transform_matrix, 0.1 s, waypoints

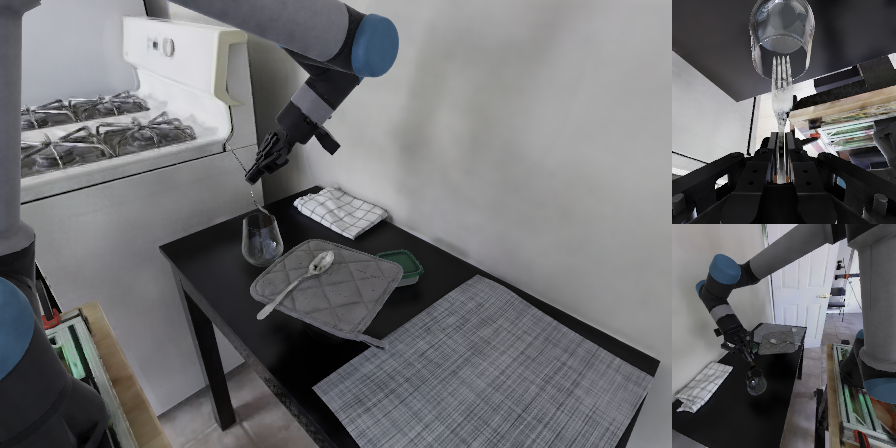R 437 189 219, -63 30 -72, -41 -91 -1, 7. Camera 114 -427 527, 56 64 -53, 76 -65 1
matrix: 0.659 -0.415 -0.627 0.437 -0.291 -0.910 0.295 0.189 -0.693 -0.012 -0.721 0.219; gripper: 0.007

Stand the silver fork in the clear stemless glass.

matrix: 0.628 -0.423 -0.654 0.438 -0.293 -0.906 0.305 0.194 -0.721 0.000 -0.692 0.218; gripper: 0.000
